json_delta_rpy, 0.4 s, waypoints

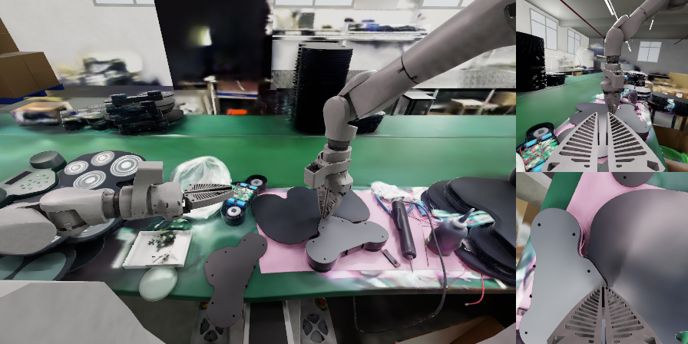R 227 -193 53, -10 -4 -99, 85 51 -11, 0. L 179 106 194, 34 -93 -14, -93 -36 10, 13. Base. Camera -235 26 558, 81 0 -59, 0 -100 1

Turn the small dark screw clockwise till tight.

{"right": {"position": {"x": 0.8, "y": 1.8, "z": 0.1}, "rotation": {"roll": 0.2, "pitch": -0.3, "yaw": 0.0}, "grip": 0.10}, "left": {"position": {"x": -0.2, "y": 0.0, "z": 0.2}, "rotation": {"roll": 0.0, "pitch": 0.1, "yaw": 0.1}, "grip": 0.12}}
